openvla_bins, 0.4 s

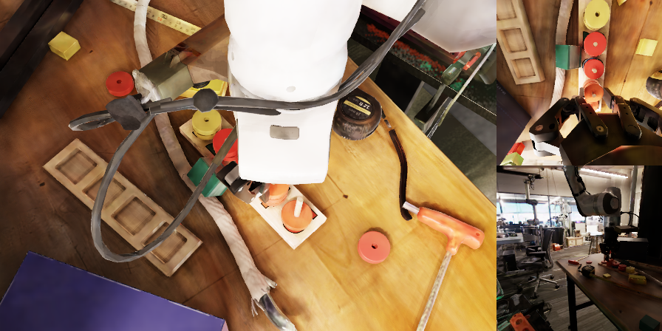R 29 16 538, 0 45 89, 75 -59 30, 35. Camera 537, 1 -45 -89

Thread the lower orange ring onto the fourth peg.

128 128 128 128 128 128 161
